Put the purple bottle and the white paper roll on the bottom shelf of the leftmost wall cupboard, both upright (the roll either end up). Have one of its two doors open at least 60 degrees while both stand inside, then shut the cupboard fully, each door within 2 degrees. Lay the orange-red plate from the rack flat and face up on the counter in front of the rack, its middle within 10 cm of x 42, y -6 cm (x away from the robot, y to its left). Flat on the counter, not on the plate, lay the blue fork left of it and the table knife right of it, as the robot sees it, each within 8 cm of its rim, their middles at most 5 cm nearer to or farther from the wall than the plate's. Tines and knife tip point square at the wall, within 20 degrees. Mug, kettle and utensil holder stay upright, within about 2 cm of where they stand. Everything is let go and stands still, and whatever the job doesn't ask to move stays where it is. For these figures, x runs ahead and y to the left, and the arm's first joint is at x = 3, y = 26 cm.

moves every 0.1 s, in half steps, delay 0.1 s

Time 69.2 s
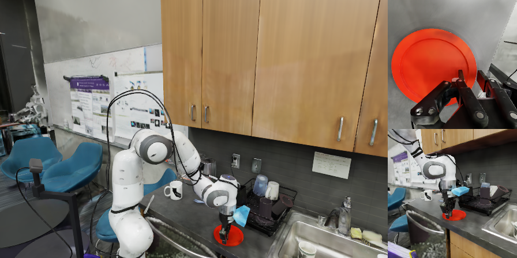C513 R537695475499600500458499409034e456556435

R459396593
R448394624498498500500
R443394641
R443396649496498499500
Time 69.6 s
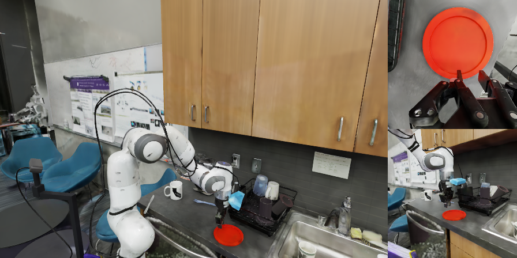C513 R532683491499600501461501408036e450555434

R445398651
R449410652496500499500
R456422655
R465446659494502501500
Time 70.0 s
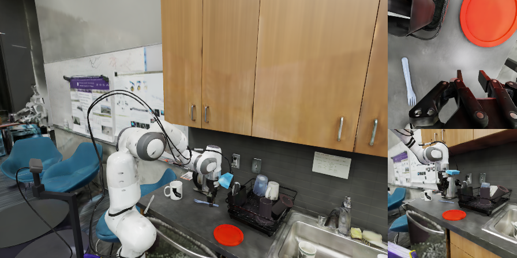C513 R522669517500600502464502407036e448555437

R472468666494502501500
R484490662494502503500
R491506656492502501500
R501512632492504501500
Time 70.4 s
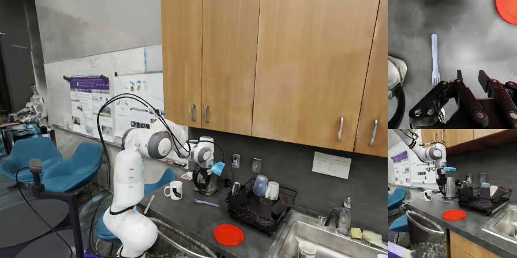C513 R515664542500600503467503406036e452558447

R505512611494504501500
R511506577494504499500
R514496552494506499500
R515488526493506497500
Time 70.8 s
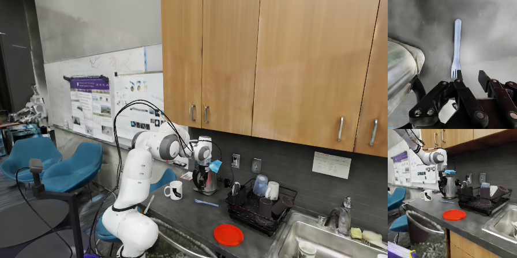C513 R513669559499600503468502405036e457564459

R516480509493506497500
R514478497493506497500
R513478492493506497500
R510478490495506495500
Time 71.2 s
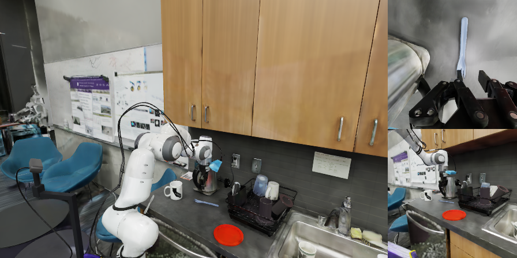C513 R514670563498600502468502405036e459567462

R510480490495506495500
R508482490495504497500
R504486491
R503492493
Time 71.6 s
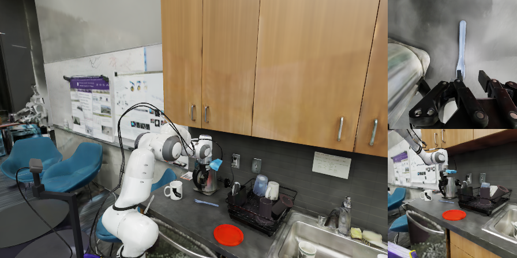C513 R515668562500600500466500406036e459567462

R501496494
R501498496
R499498496
R497498496
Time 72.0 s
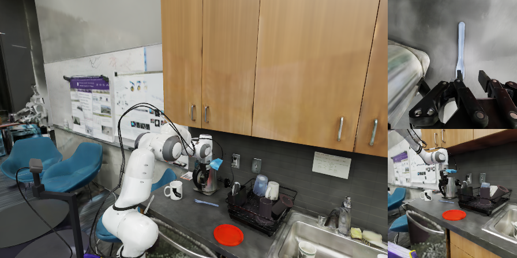C513 R515667562500600500465500406036e459567462

hold
hold
hold
R499502496
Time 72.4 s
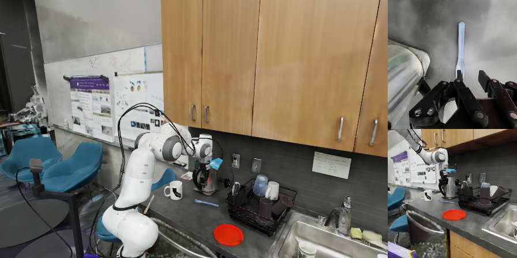C513 R515667562500600500465500406036e459566462

R499502496
R499502496
hold
hold
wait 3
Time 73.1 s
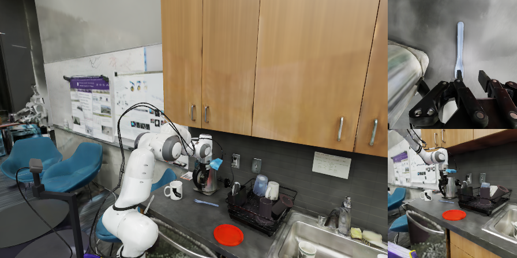C513 R515667561500600499465499406036e459566462

hold
R501516504
R501530504
R501558506
R504582511
R505582515
R507592517
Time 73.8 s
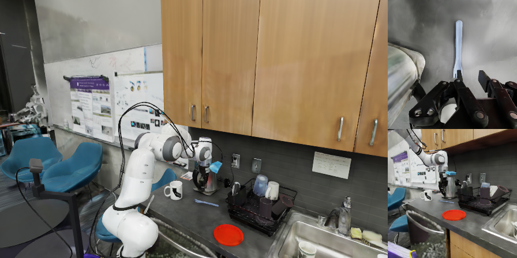C513 R514673560499600499465499406036e460567463

R508594519
R508582519
R508576519
R508568519
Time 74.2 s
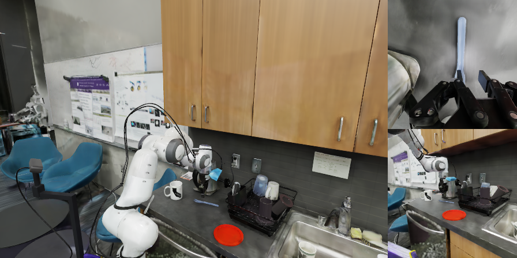C513 R514685560499600499465499406036e462570466

R508558519
R507552517
R507546515
R507538515
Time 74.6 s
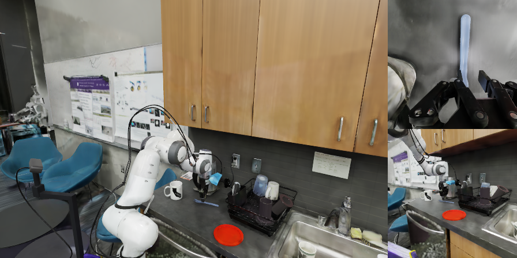C513 R514693561499600499466499406036e464573469

R507534515
R509532515
R508526513
R507524513
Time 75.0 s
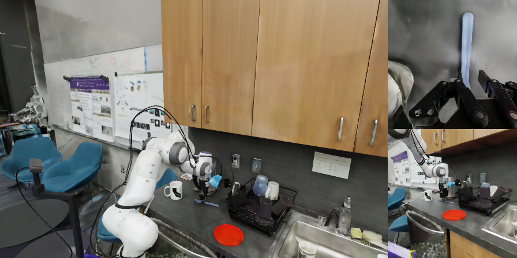C513 R514697561498600499466499406036e465574470

R507522513
R508522513
R508522513
R508520513502500498494
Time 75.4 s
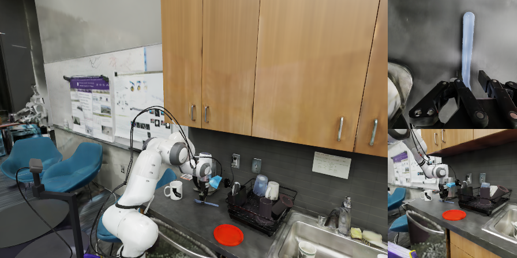C513 R514698561498600499466499406036e465575471

R508518513502500498494
R508516513502500498466
R508514513501500496471
R508514513501500496474
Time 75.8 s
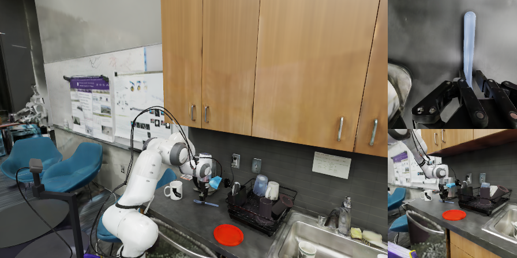C513 R514699561498600499466499406022e465575471

R506514511502500498484
R504514509502500498484
R503514507500500498484
R503514506
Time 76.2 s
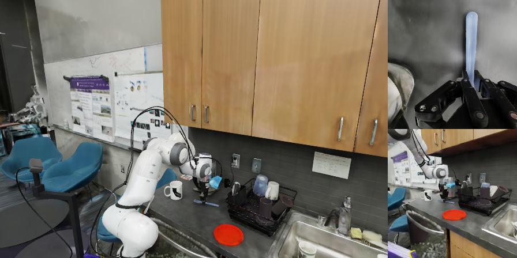C513 R515699562500600500466500406017e465575471

R501514506
R501514506
R501514504
R501514504
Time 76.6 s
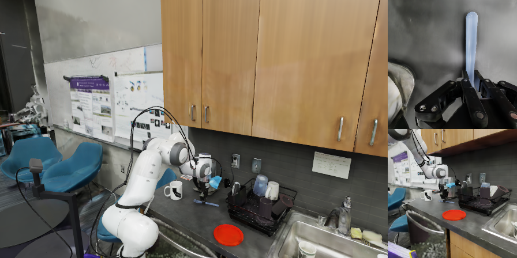C513 R515699562500600500467500406017e465575471

R501514504
R501514504
R501514504
R501498504
R501484504
R499454504500504500490
R496426503500506500490
R484412499498518500490
R470406489496530503490
R446422482496550503490
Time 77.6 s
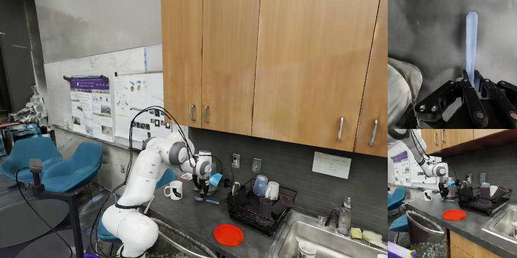C513 R515693564501600501462501408017e464574471

R428440477499568504490
R420460464499580504490
R419474450499586506490
R440478430499588504490
